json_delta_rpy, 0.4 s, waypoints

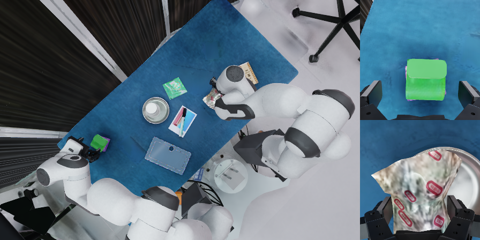R 395 -226 59, 2 5 -100, -99 -12 -2, 62. L 606 400 132, 11 -42 -90, -96 -29 1, 85. Camera 312 105 1496, 8 -6 -99, -67 -74 0

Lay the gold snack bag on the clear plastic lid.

{"right": {"position": {"x": -14.9, "y": 113.6, "z": 38.7}, "rotation": {"roll": -1.5, "pitch": -0.4, "yaw": 27.7}}, "left": {"position": {"x": -1.4, "y": -1.3, "z": 1.8}, "rotation": {"roll": -0.3, "pitch": 0.0, "yaw": 0.0}}}
